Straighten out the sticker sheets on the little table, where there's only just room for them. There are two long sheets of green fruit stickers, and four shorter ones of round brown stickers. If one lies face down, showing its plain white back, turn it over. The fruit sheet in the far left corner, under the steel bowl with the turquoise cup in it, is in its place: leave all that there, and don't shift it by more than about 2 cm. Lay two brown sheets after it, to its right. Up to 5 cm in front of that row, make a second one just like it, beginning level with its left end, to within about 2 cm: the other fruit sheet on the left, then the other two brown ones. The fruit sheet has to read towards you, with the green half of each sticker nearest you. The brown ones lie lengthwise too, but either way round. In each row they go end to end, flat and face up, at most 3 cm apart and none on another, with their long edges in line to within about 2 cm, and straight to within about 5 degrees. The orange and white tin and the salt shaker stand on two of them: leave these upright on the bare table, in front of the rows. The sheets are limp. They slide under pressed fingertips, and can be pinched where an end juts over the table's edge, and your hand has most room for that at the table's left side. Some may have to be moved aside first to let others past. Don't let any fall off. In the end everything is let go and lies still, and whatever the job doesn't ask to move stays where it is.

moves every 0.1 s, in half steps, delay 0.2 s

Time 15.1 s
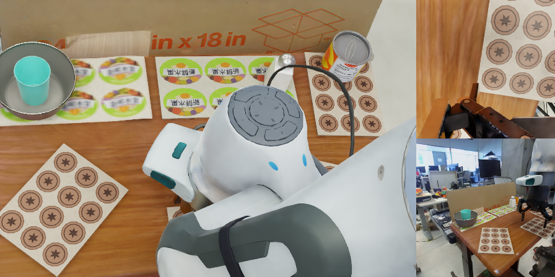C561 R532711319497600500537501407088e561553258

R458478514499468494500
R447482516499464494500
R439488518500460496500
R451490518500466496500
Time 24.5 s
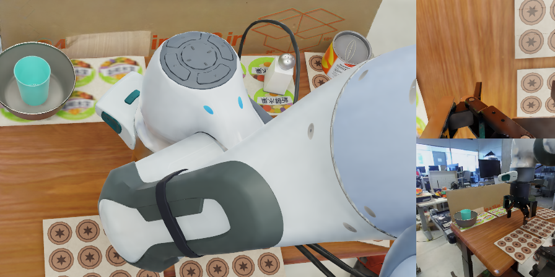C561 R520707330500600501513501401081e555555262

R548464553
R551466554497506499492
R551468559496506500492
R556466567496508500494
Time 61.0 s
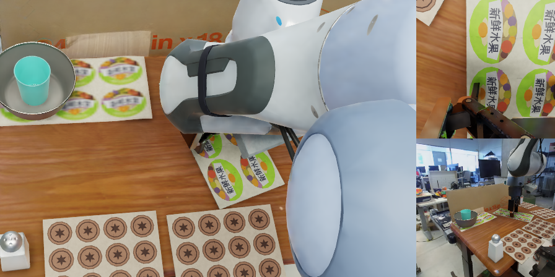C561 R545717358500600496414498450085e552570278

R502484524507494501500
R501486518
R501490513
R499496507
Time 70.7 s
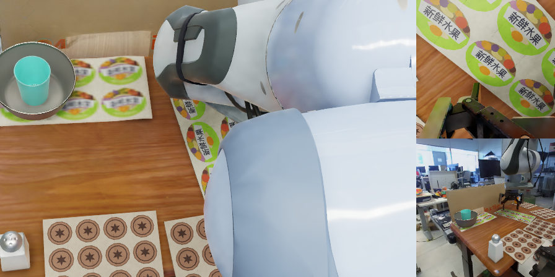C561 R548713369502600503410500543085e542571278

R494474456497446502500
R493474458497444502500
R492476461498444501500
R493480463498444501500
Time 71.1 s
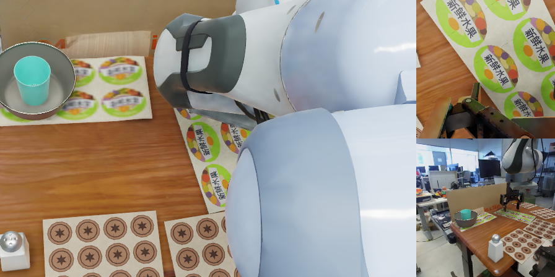C561 R546712365501600501402501518085e545569277

R493484463499446503500
R493488467501450502500
R495492471501458502500
R497492474503464501500
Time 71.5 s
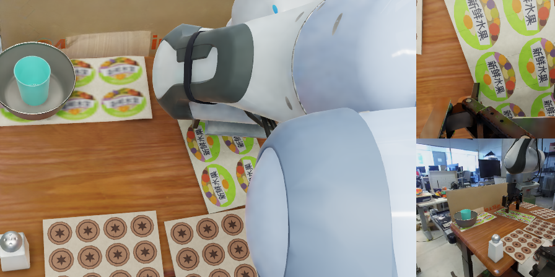C561 R545713362501600499400501490085e547568276

R496488481504474503500
R498490485504480503500
R500494488504484503500
R500498488504486500500
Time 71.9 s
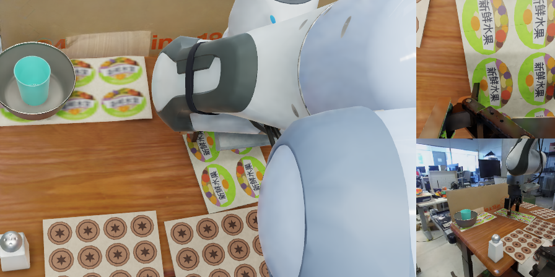C561 R544715359500600498404500474085e548568276

R500496491504488500500
R499494494504492500500
R500492496504494503500
R501492497504496503500
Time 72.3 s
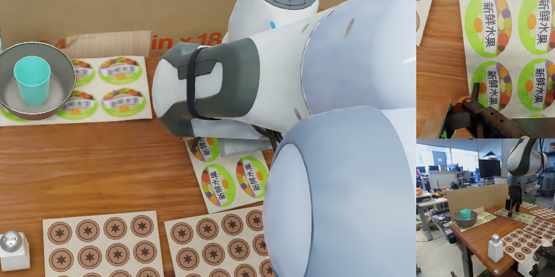C561 R545716358501600498405500469085e549568276

R501492497
R501492497
R500492496
R500490496
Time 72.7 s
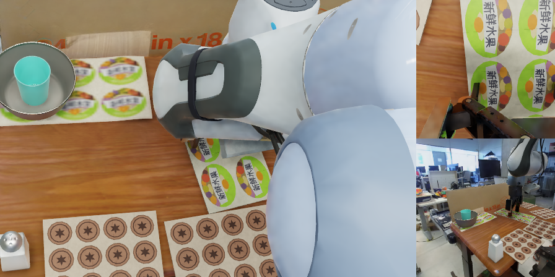C561 R545716358500600498405500468085e549568276

R500490496
R500488496
R501490497
R501494497
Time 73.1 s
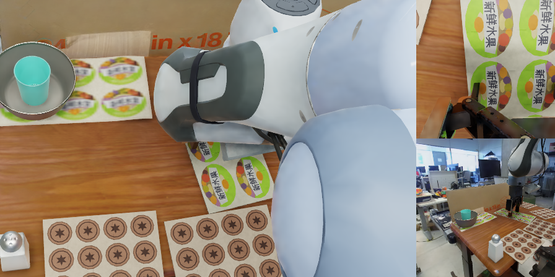C561 R544716358500600499405499468085e550568276

hold
hold
hold
hold
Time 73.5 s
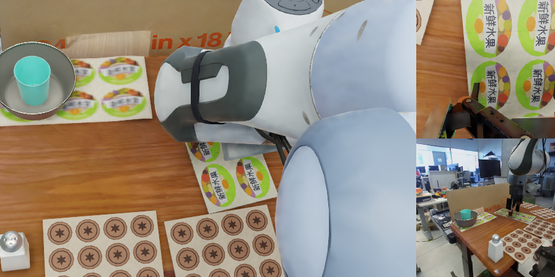C561 R544714358500600500405500467085e550567275

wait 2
R502512508501500497500
R505520513503500494500
R503524514
R502528515503504496500
R502530515501508497500
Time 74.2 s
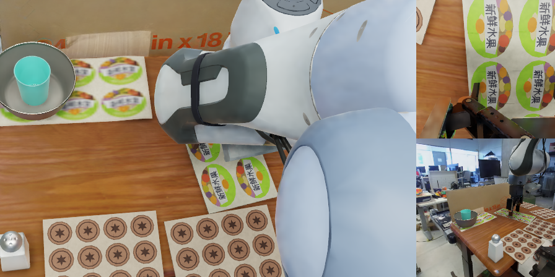C561 R545715358500600500406500466085e550567275

R500528516501508497500
R500528521501508497500
R502530524499510498500
R502528529499510498500
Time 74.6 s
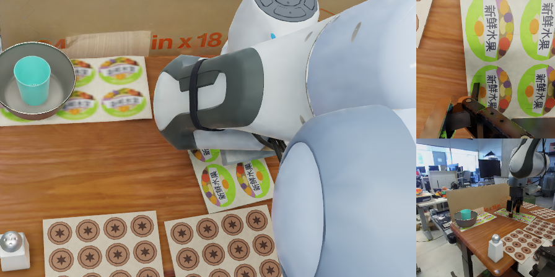C561 R545717357501600500406500467085e550568276

R505530529499512498500
R504530532497514499500
R506530536496518497500
R507530537496522497500
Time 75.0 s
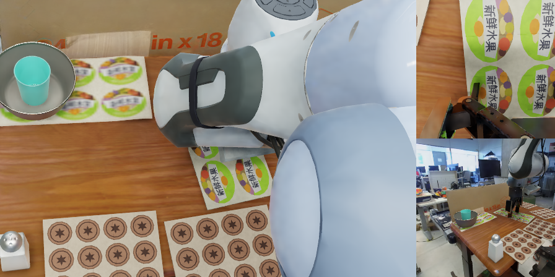C561 R545717359501600501405501470085e549569277

R506530540496524497500
R507530542497526499500
R505530541497526499500
R502530533497522499500
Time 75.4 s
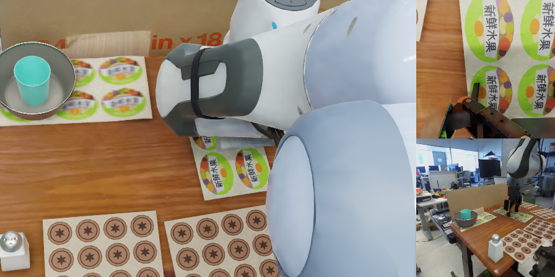C561 R546717362501600501403501477085e549570278

R501530531496520497500
R500530530496520497500
R499530528496518497500
R499530528496518497500
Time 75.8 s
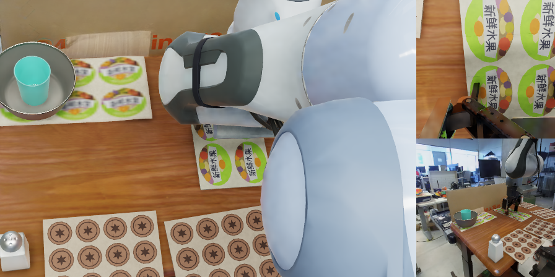C561 R547717365501600501401501485085e549572279

R499530528497518499500
R499530523496516500500
R497530520496512500500
R498528513497508499500
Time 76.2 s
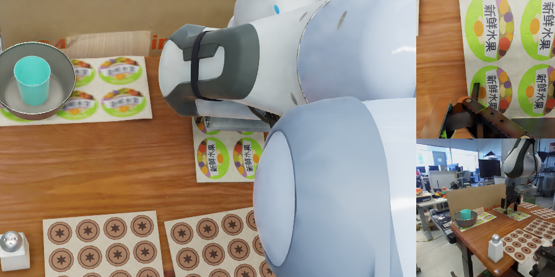C561 R547717368501600501400501491085e549573280

R498526508499504498500
R497526506
R497526506
R497526506
R497526506
R497526506
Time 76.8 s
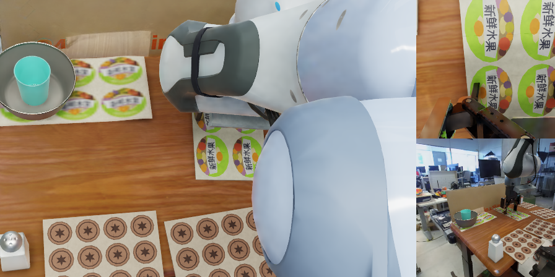C561 R547717368501600501400501493085e549574280

R497526506
R497526506
R497526506
R497526506
R497526506
R497526506
R497526506
R497526506
R496528500497506502500
R495528491493508504500
R496530489493514504500
R497532486494518501500
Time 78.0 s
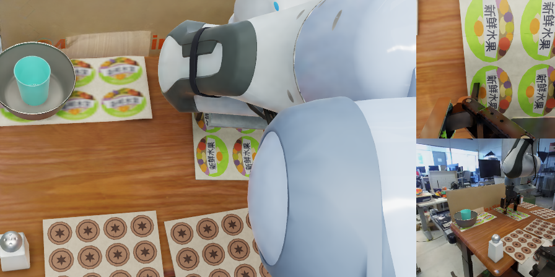C561 R547717368501600501400501493085e548574280

R496534481493526499500
R496538477493532499500
R495536475493536499500
R496536472493536499500
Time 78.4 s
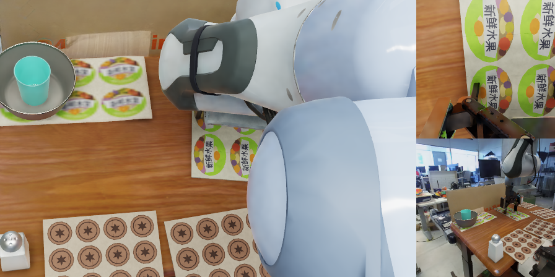C561 R547717368500600501400500501085e548574280

R495536471493538499500
R495536471493538499500
R494536469493538499500
R494536469491538500500
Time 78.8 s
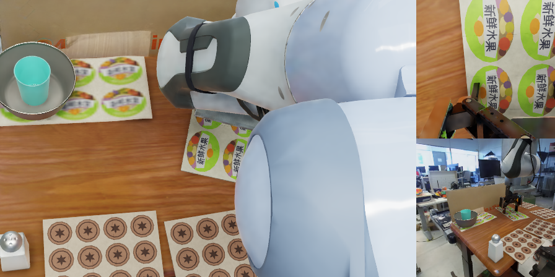C561 R547717368500600501402500519085e546574280

R494538469491538500500
R493538467490540499500
R493536467490540499500
R491534468491538500500
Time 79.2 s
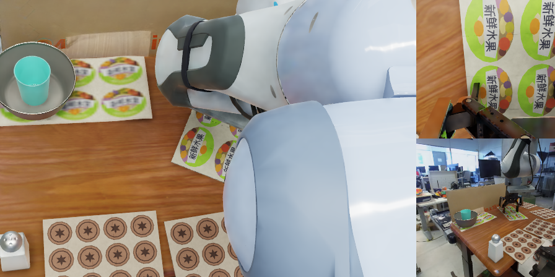C561 R547717368500600501406500533085e545574280

R491528471491532500500
R491524475493528499500
R491524475493520499500
R489524476491514500500
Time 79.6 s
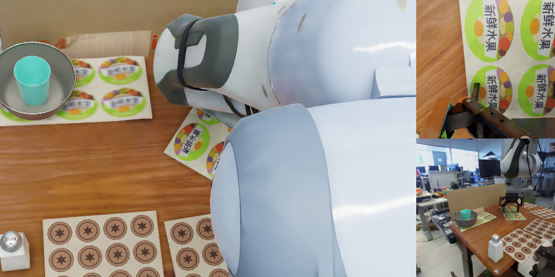C561 R548717368501600501413500549085e543574280

R489524476492510502500
R490524478492506502500
R490524478492506502500
R490524478492506502500
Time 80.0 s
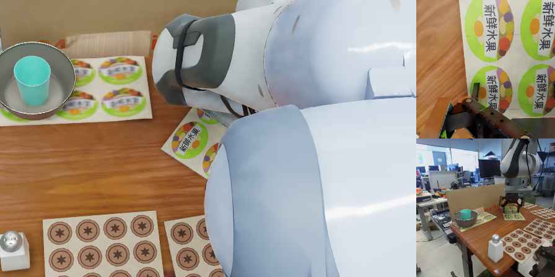C561 R547717368501600501414500552085e542574280

R490524478492506502500
R490524478494506501500
R490524478493506499500
R490524478493506499500
R490524478493504499500
R490524478492504502500
R490524478492504502500
R489522476492506502500
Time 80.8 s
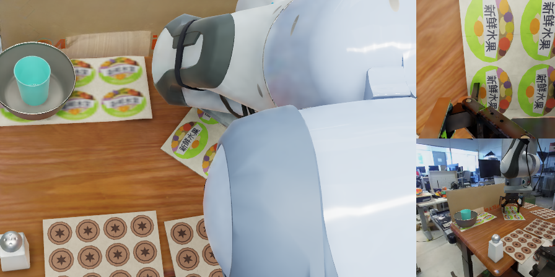C561 R547717368501600501415500553085e542574280

R487522473490506503500
R485522465489512501500
R485524456491516500500
R481522449491522500500
